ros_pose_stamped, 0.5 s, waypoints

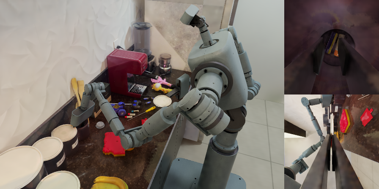R 241 -123 160, 42 90 -8, -3 -7 -100, 2. L 672 245 45, 30 8 -95, -7 -99 -11, 24. Camera -27 995 948, 31 -77 -56, -93 -37 0
right_pose: {position: {x: 0.2408, y: -0.1232, z: 0.1598}, orientation: {x: -0.717, y: 0.157, z: -0.150, w: 0.662}}
right_gripper: {position: 0.0017}
left_pose: {position: {x: 0.6716, y: 0.2447, z: 0.0453}, orientation: {x: -0.987, y: 0.044, z: -0.149, w: 0.049}}
left_gripper: {position: 0.0244}

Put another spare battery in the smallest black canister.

right_pose: {position: {x: 0.2414, y: -0.1230, z: 0.1601}, orientation: {x: -0.717, y: 0.157, z: -0.150, w: 0.663}}
right_gripper: {position: 0.0000}
left_pose: {position: {x: 0.6577, y: 0.2392, z: 0.0803}, orientation: {x: -0.987, y: 0.046, z: -0.148, w: 0.050}}
left_gripper: {position: 0.0215}
